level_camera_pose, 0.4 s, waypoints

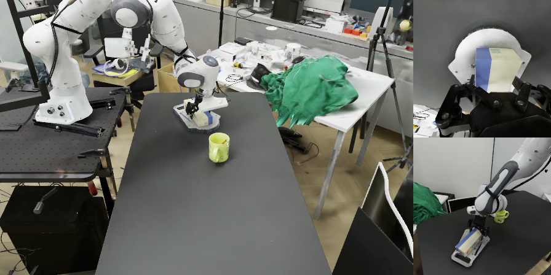R -31 837 1368, -14 95 28, -90 -1 -43, 88. Camera 876, 0 58 82, 100 0 0
R492709592486595528410499457088

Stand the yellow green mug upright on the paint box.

R496695585486596526411500455088
